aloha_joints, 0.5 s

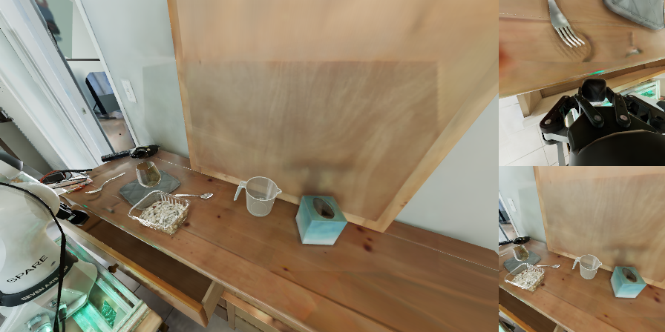R joints 61 -10 12 -169 -27 136 -78, 137 207 -31, 25 -39 -89, -15 -92 36, 57. Camera 77 -567 536, 75 34 -57, 45 -89 5
[1.063, -0.177, 0.209, -2.942, -0.470, 2.382, -1.353, 0.65]

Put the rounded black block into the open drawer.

[1.014, -0.109, 0.204, -2.931, -0.575, 2.447, -1.278, 0.19]
